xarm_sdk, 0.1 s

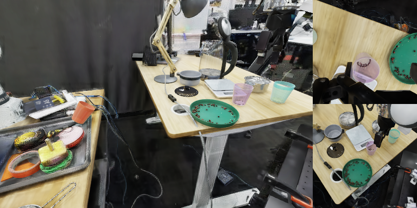R 350 -129 195, -4 7 -100, 20 98 7, 89. Camera 215 527 341, 65 -58 -49, -67 -74 -1
arm.set_servo_cartesian([349.7, -129.4, 194.6, 176.2, -2.9, 168.7])
arm.set_gripper_position(850)

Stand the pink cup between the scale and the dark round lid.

arm.set_servo_cartesian([404.5, -149.8, 146.8, 179.0, -1.3, 169.1])
